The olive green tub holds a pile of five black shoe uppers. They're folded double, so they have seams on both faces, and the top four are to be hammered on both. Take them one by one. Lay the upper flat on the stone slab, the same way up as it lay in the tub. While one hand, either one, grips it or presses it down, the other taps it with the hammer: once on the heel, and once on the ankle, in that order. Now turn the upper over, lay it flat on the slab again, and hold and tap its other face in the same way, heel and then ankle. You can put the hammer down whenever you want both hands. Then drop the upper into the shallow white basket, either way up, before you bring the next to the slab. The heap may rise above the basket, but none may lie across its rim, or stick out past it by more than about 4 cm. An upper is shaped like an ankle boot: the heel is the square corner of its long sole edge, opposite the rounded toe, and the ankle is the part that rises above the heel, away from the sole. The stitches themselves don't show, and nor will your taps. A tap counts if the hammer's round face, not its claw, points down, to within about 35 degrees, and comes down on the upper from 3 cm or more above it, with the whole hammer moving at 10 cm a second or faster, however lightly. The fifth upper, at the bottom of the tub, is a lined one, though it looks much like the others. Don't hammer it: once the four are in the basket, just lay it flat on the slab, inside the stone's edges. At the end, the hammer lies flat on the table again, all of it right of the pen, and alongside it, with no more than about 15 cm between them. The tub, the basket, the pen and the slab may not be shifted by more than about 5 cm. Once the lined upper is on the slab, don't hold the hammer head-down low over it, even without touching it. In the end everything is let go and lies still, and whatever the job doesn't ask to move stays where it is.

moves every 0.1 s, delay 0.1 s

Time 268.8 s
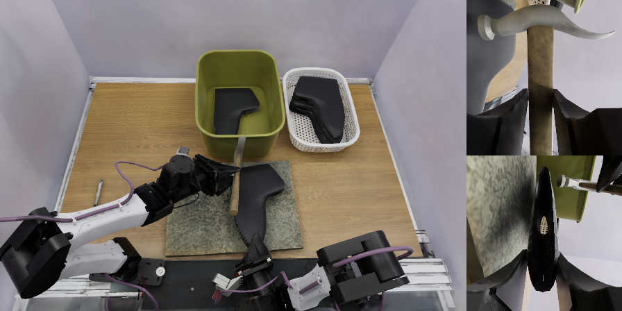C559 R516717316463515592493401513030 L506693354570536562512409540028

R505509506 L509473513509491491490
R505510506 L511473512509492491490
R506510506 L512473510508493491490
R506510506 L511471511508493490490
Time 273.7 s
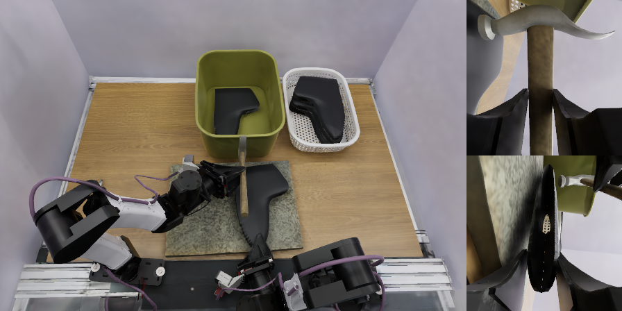C559 R518723318467512593494401511031 L510697358566521572497405530028

R496500498 L524491499497503505490
R496500499 L526488499497503505490
R496500499 L528487501498503504490
R496500499 L522492501498502504490
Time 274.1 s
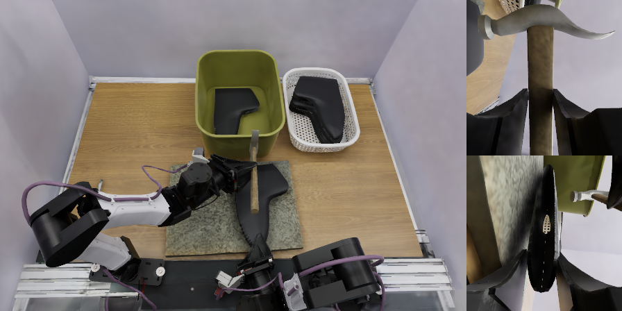C559 R518723318467513593493401511031 L518690357569522569499405531028

R496500498 L527494502498502503490
R497500499 L529501502498503504490
R497500499 L536510503498504505490
R498500499 L539513502498505504490
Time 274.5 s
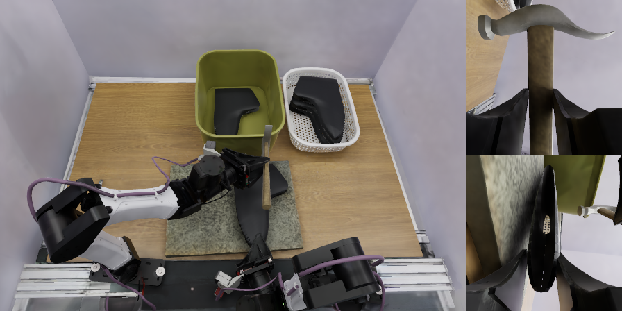C559 R518723318466513593493401511031 L526684358571522566501405531028

L532523501499504503490
L524530500499504502490
L511534499
L502532499
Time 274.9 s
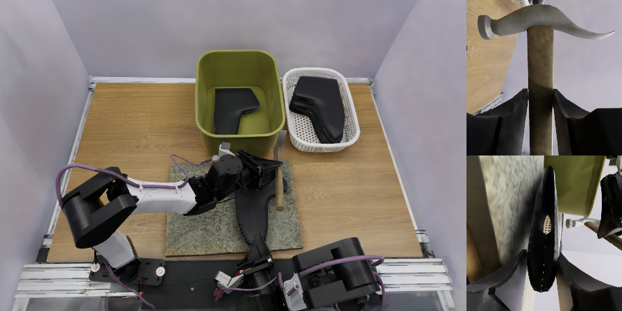C559 R518723318466513593494401512031 L534692358572528563507406534028

L495532497503501497490
L489538495503501497490
L487544496
L486545496
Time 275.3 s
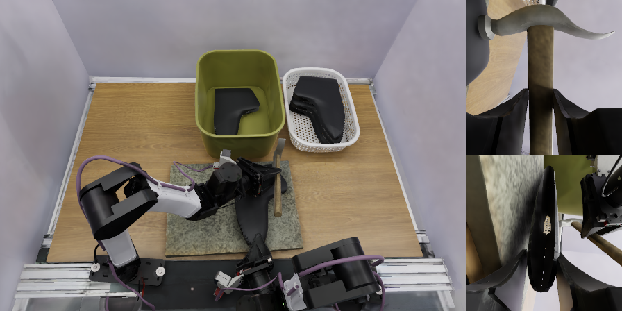C559 R517723318466513593495401512031 L534701358574526563505406533028

L492525496
L496508497498501504490
L500493497497501507490
L501491498497501508490
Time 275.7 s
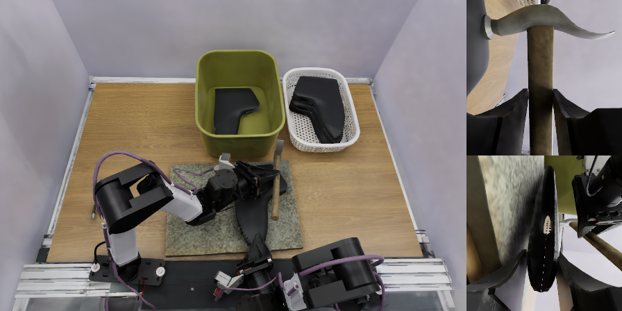C559 R517723318465513593495401512031 L534702358575519563499405530028

L498480498497501506490
L493469500499501504490
L489462499499501503490
L485455498
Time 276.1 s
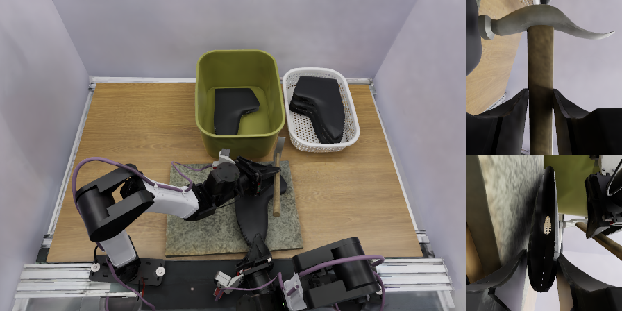C559 R517723318465513593495401512031 L533696357574525562504406533028

L480455500
L477461500500501503490
R499481497499499505490 L471465499499502504490
R498461494497498510490 L467466497499503505490
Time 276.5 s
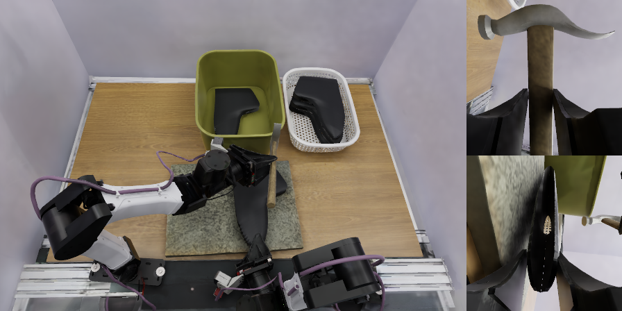C559 R517723318465513593495401512031 L528680357575522562502405532028

R497448493494497518490 L463466495499504504490
R501442494494499524490 L461465494500505504490
R508447501495503525490 L462468493500505504490
R514452508496507524490 L463473493499506505490
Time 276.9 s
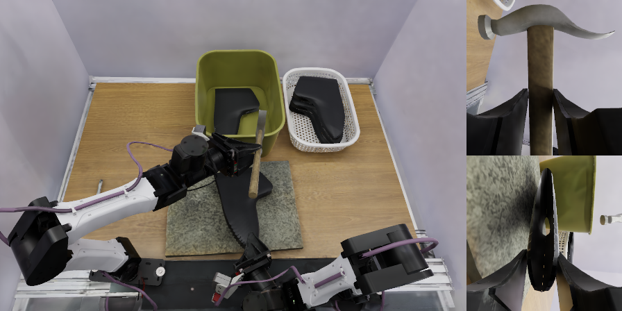C559 R510711314449520584508404528031 L516667357575522562501405532028

R519455515496509523490 L464480491499506505490
R522456521495511524490 L464486491498507505490
R526460528494512523490 L464492490498507505490
R527464532492513523490 L465494489498508504490
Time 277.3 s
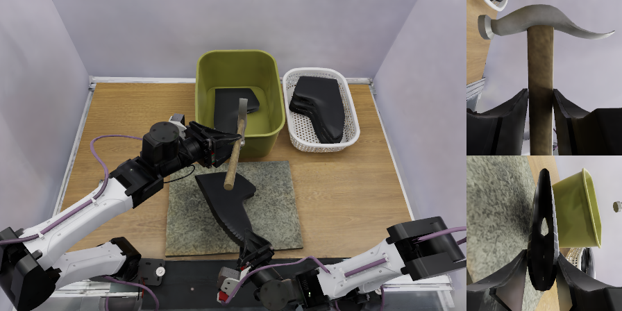C559 R507699313436517575527414543030 L503657357576522561502405531028

R527468533490512522490 L466497489498508503490
R526471532489511521490 L467498488499509503490
R525475532487510520490 L467500487499509503490
R523475530486509520490 L467502486499510503490
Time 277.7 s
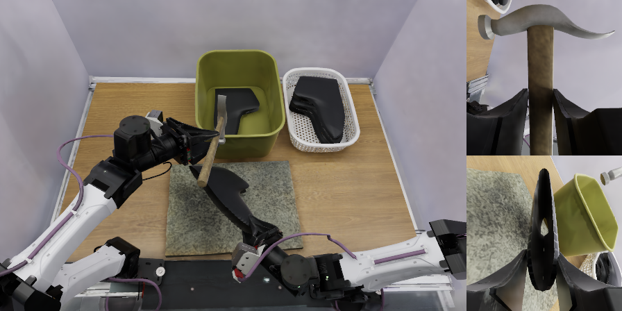C559 R509689318429513569541428556030 L490655357576523561503405532028

R521476529484508521490 L468503485499510502490
R519473528483507522490 L468504485498511502490
R517470526482507523490 L469504484498512501490
R516467525481506524490 L469505484498513501490
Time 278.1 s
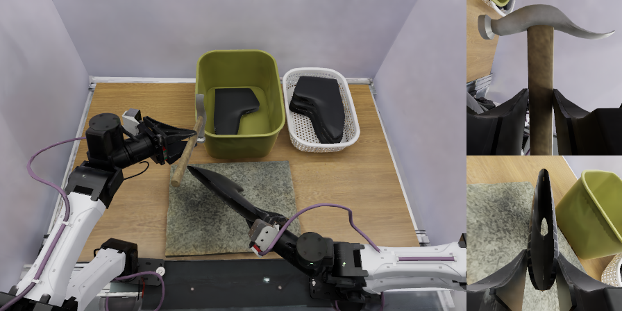C559 R512686323423515562547447571030 L477654356576523561503405531028

R514468523481506524490 L470505483497513500490
R514469523481506523490 L471506481497514500490
R512471522481506523490 L483506483495513499490
R511471521480505523490 L496507483495513498490
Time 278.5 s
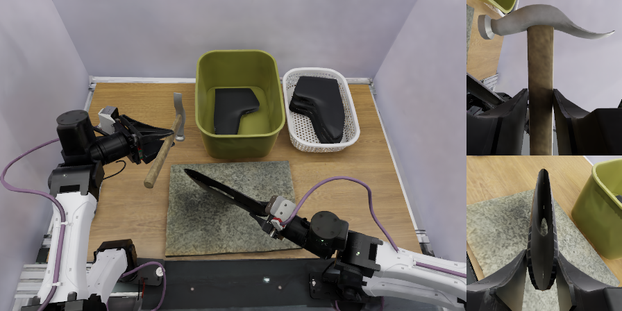C559 R514684325417517553548474584030 L464652356576522561506404527028

R510471522480505523490 L505509485493512497490
R509470522481505523490 L508510487492511496490
R509473523481505521490 L506508489493509496490
R508475523481505520490 L505507491493508496490
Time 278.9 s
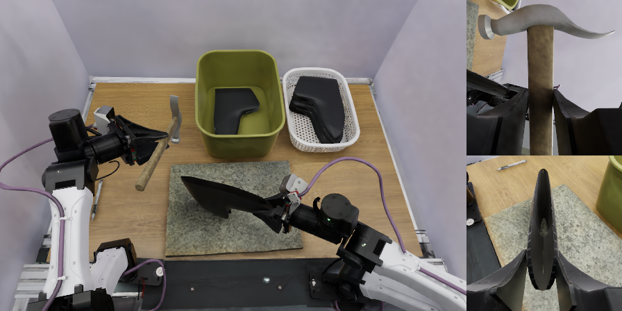C559 R516683326412517543545505589030 L463653354578523558508404527028

R509478526481505519490 L505505492493506496490
R509480528481506519490 L504504494494504497490
R510483531482506518490 L502502496496502498490
R511486533483506517490 L501501498
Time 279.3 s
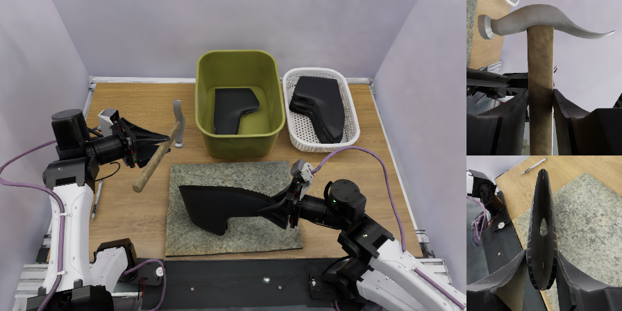C559 R519684327407517533537536586030 L464654353581524553507405532028

R514491535484506515490 L501499498
R516498535484506514490
R519505535483506512490
R521511534482507510490
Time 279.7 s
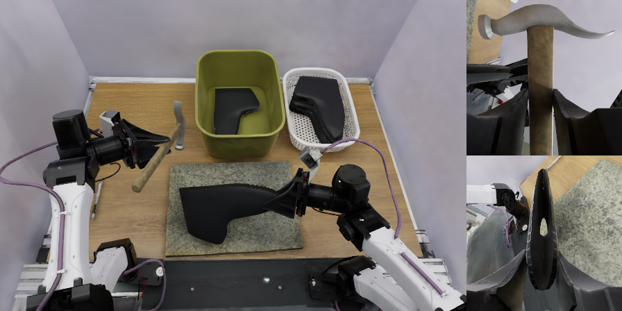C559 R523684332404513524527563573030 L464655352582524552507406533028

R524516533482507508490 L508508495501503501490
R525518532482508507490 L516517489500506501490
R526523531481508505490 L522526484500508502490
R526528529480508503490 L523535485499507502490
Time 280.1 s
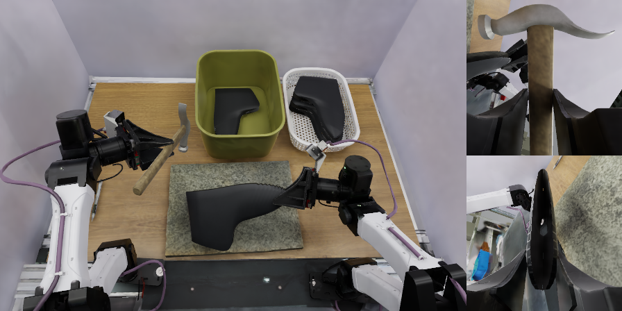C559 R530689336402509517517583553030 L467655349585524547509405531028

R525532527480509501490 L521540489498505503490
R524535526480509500490 L520541493498503504490
R521537525478510498490 L519540495499502504490
R519539524478510497490 L519539496500502504490
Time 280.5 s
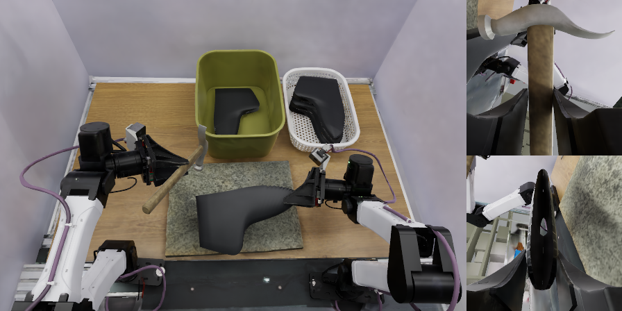C559 R537697338401505513509595529030 L476663341590525535514406531028

R515541522478510495490 L519539496500502504490
R511543517477510494490 L520539497500501504490
R507546513483508493490 L519537498500501504490
R504544511491507492490 L517533500501499503490
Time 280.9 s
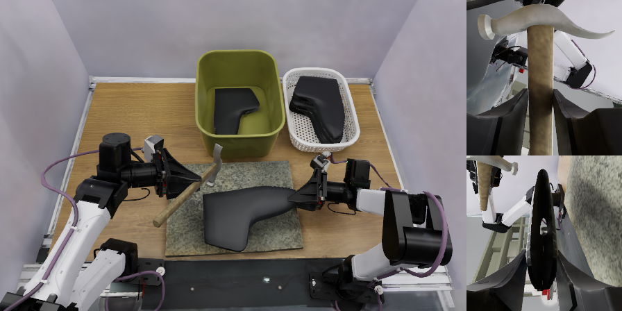C559 R541705341401505514505600502031 L483673335593528524520407530028

R503542511497506491490 L514528503502498503490
R504533512502506491490 L508521508502496502490
R503531511505506491490 L506518509502495502490
R503530510505506491490 L505517509502495502490
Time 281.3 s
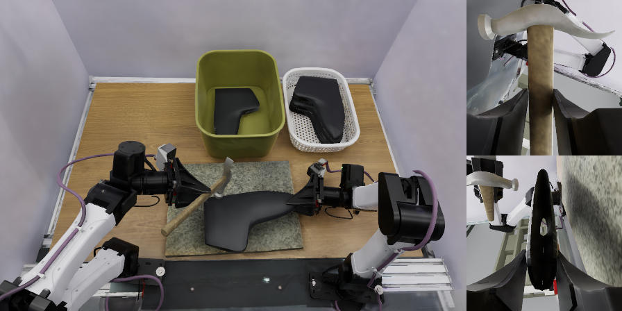C559 R541712342401505514504600493031 L487678332594530519524407529028

R503531509505506491490 L506520507501496502490
R503531507503506491490 L506521506501496502490
R503529506502506491490 L505520508501496502490
R503528506502506491490 L505518508501495502490
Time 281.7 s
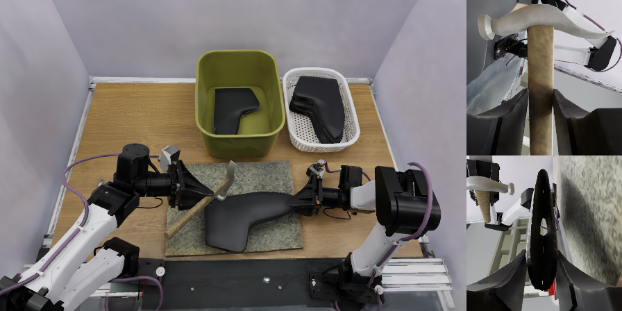C559 R541716342401505514504600495031 L489680330594530517525407527028

R503528506502506491490 L505517508501495502490
R503528506502506491490 L504517508501495502490
R503525505502506491490 L502516509500495502490
R503522505502506491490 L500514511501494501490
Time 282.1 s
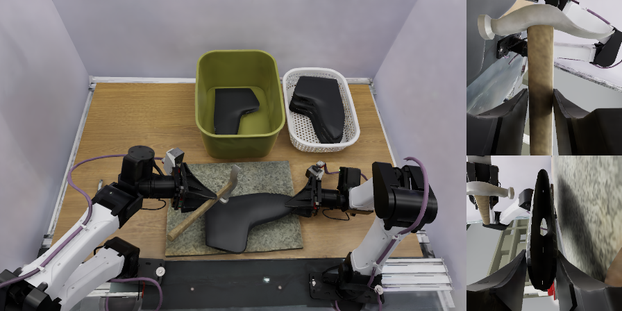C559 R541718343401505514504600495031 L491683329594531515526407527028

R503520505502506491490 L500512511501494501490
R503519505502506491490 L499512510501494501490
R503519505502506491490 L499511510501494501490
R503519505501506491490 L499512510501494501490
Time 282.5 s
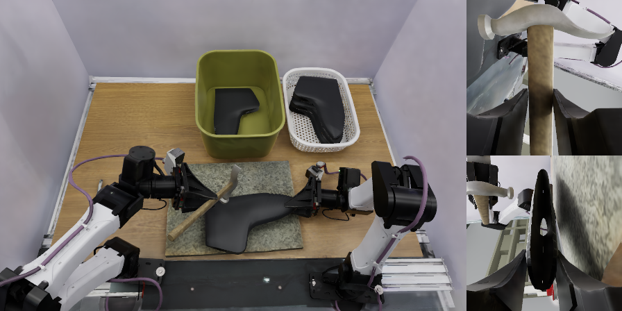C559 R541719343401505514505600496031 L491683330594531515526407527028

R502519505501506491490 L499510509501494501490
R502517506501505491490 L500505508501496501490
R501516507501505491490 L500500506501497500490
R501513508500505492490 L500498503
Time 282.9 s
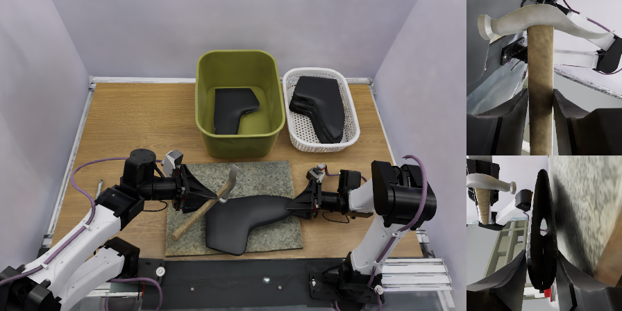C559 R541721342401506516506600497031 L491686332592533520526408529028

R501510507499504494490 L500498501
R501507505499503495490
R501506504499502496490
R501505504499502497490
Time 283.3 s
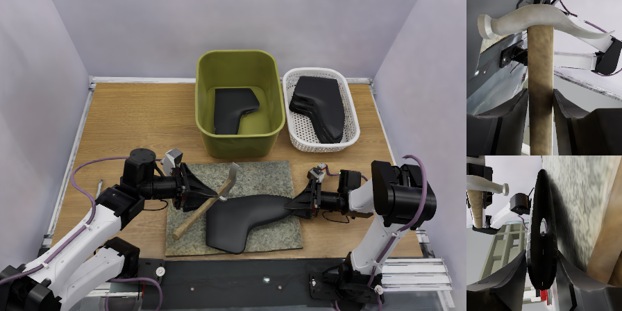C559 R541722343402509517509600497030 L491686332592532521526408529028

R500504504500502497490
R500504504500501497490
R500504503500501497490
R500503503
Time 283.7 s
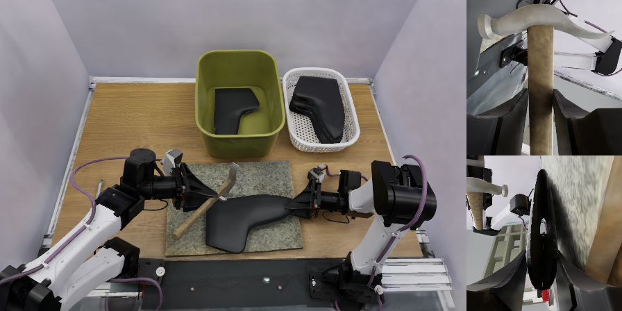C559 R541723343402510518510599496030 L491686332592532521526408529028

R500503503
R500502503
R500502503
R500502503
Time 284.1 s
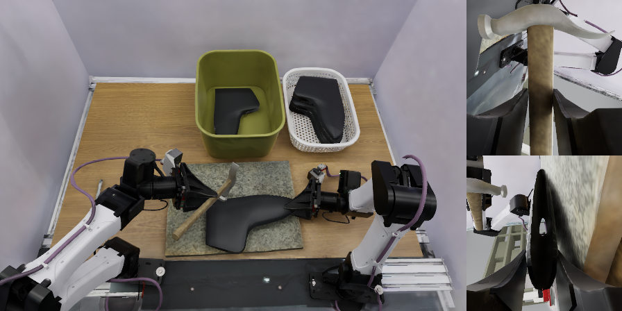C559 R541723343402511518510599495030 L491686332592532521526408528028

R500502503
R500501502
R500501502
hold
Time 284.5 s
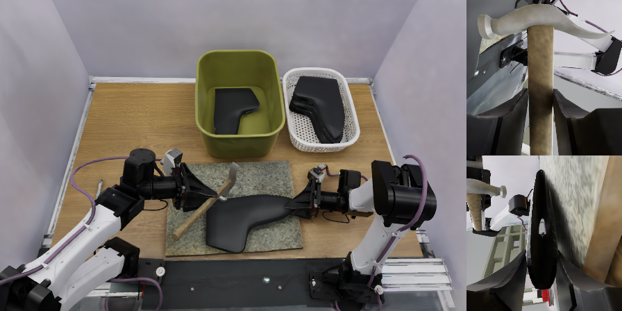C559 R542723343402511518510599495030 L491686332592532521526408528028

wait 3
L496511498500501500490
L491522498501501501490
L488533497
L486537498503502502490
L487535498505503500490
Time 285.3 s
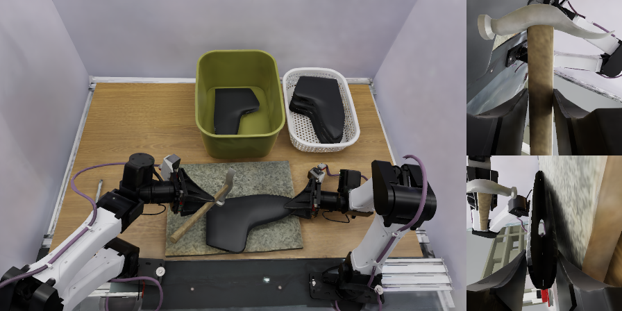C559 R542723343402512518511599496030 L488693331592534520527409532028

L487534498506503499490
L487536497505503498490
L487537497505504499490
L495518498502502501490
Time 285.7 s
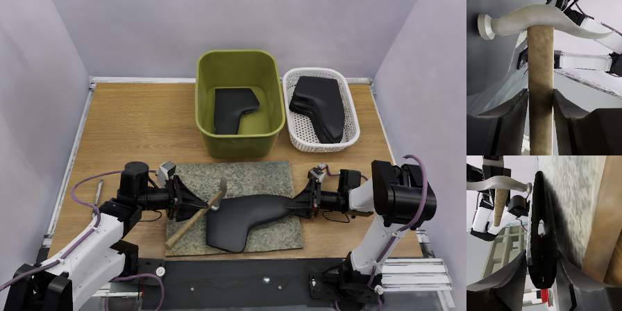C559 R542723344402512518511599496030 L484701331593530520525407526028

L503502499498500504490
L510486499496497506490
L509486501494496506490
L512477496494499504490
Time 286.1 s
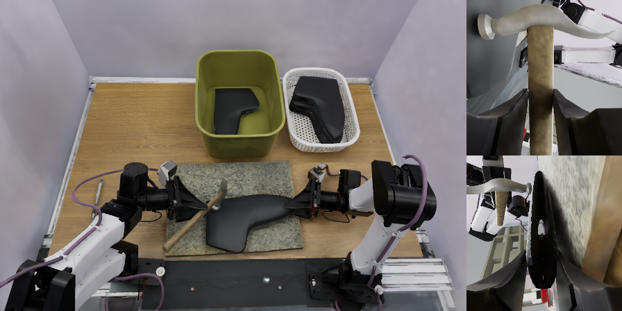C559 R542723344402512518511599496030 L485700330594529518525406522028

L514472491495502503490
L516469486496504503490
L517467479498506502490
L516468476498507502490
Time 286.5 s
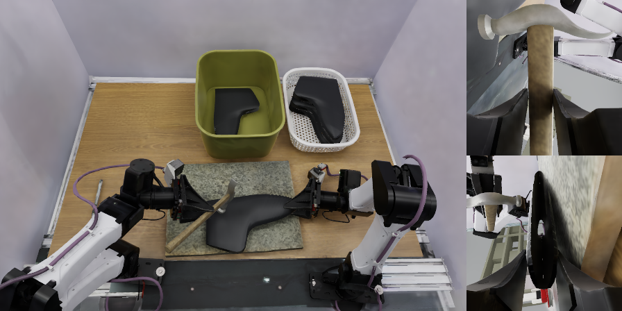C559 R542723344402512518511599496030 L489693325594531512528406522028

L512478482497504503490
L510486478497506503490
L508493476498506503490
L504505473499508502490
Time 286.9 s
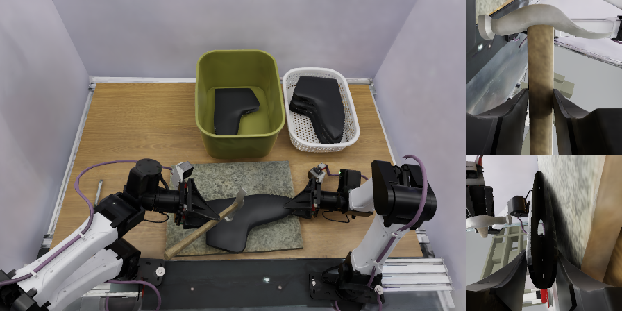C559 R542723344402512518512599496030 L493687317595532502531407520028

L500513474500508501490
L494527487500503501490
L490541494
L488544499
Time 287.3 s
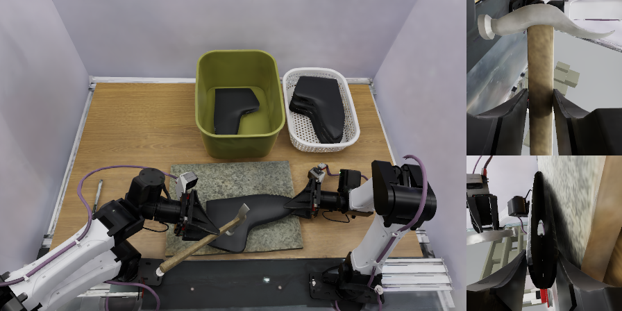C559 R542723344403512519512599496030 L492691309594533494533407519028

L487539502
L487535504504502497490
L487539503504502498490
L495522501
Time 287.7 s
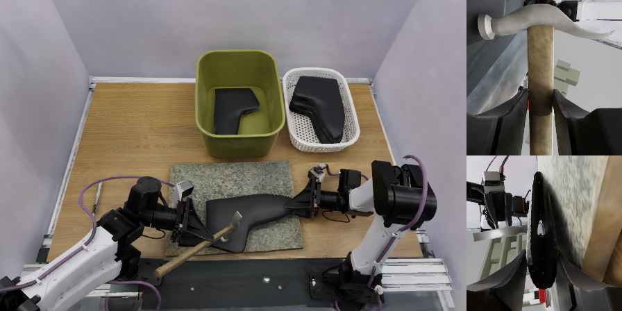C559 R542723344403512519512599497030 L489700309596529493530406517028

L503505500498499506490
L509489500496496509490
L509487502496495509490
L504475507496494506490
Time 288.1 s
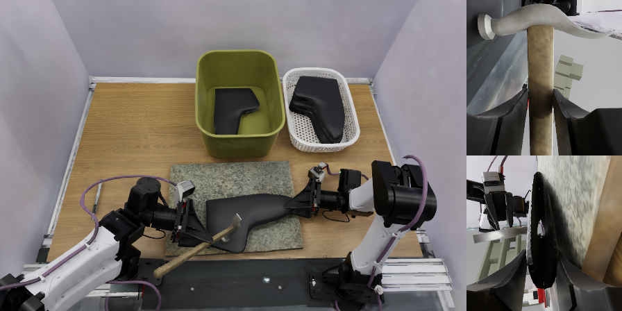C559 R542723344403512519512599498030 L489700308596528491529405514028

L499466512497493504490
L497457515498492503490
L492454520498490502490
L487458523498489502490
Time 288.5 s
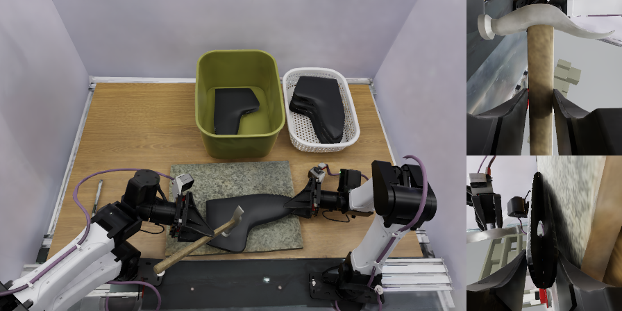C559 R542723344403513519512599496030 L490690310595530495530406516028

L485468521497490502490
L482474521497491501490
L480478521497492500490
L477480525497491500490
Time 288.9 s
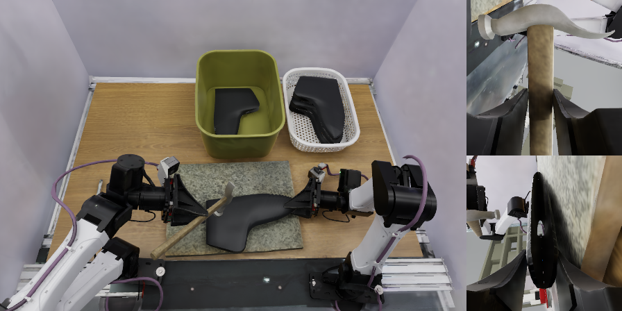C559 R542723344403513519512599496030 L485680319595530509528406520028

L476481527498490499490
L477482525498491498490
L478484523499492498490
R500485499500501501490 L481486520499493497490
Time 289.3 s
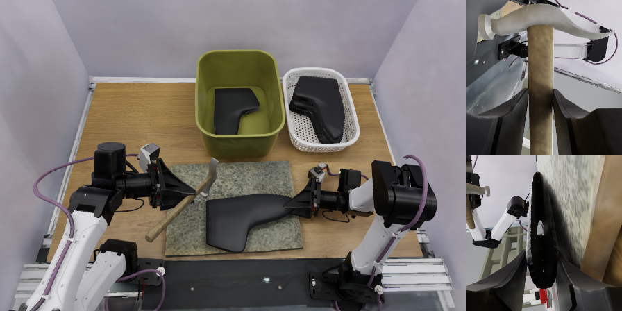C559 R542723344403513519512599496030 L477675331592531525524406525028

R500470499500503501490 L483486518499494497490
R500460499500504501490 L487488514499495497490
R502451497499505503490 L487488514499496497490
R503447496496504506490 L487488515500495496490
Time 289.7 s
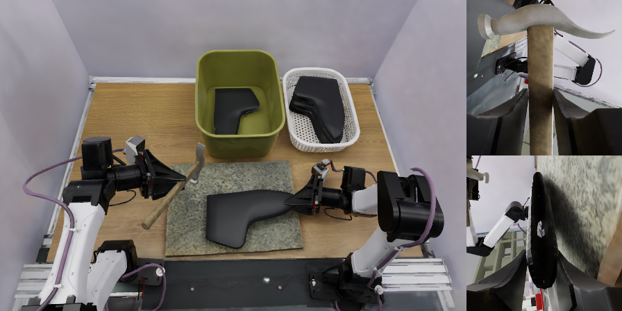C559 R542717346404516524517599501030 L472674338588530536521406528028

R504447493493504508490 L487488517500495496490
R507447493491505509490 L486489518500494496490
R510448493491505510490 L487488519501494496490
R511449494491506511490 L486488521501494496490
